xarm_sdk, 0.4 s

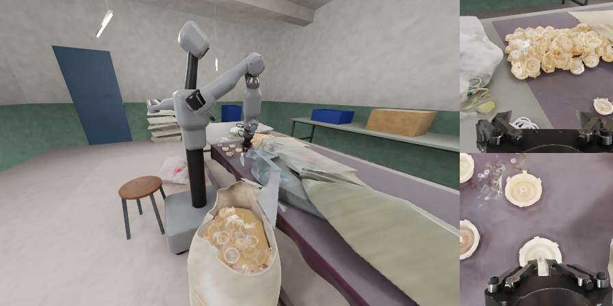R 382 -81 24, 8 37 -93, 97 -23 0, 10. L 297 425 228, 72 -36 -59, -42 -91 4, 88. Camera -176 -1035 471, 38 85 -37, 91 -40 1
right.set_servo_cartesian([381.9, -80.8, 24.2, -179.9, -22.1, 76.9])
right.set_gripper_position(98)
left.set_servo_cartesian([296.9, 424.5, 227.8, 176.3, -53.7, -21.5])
left.set_gripper_position(850)

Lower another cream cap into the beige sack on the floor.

right.set_servo_cartesian([383.3, -80.9, 30.6, -179.8, -22.1, 77.0])
right.set_gripper_position(53)
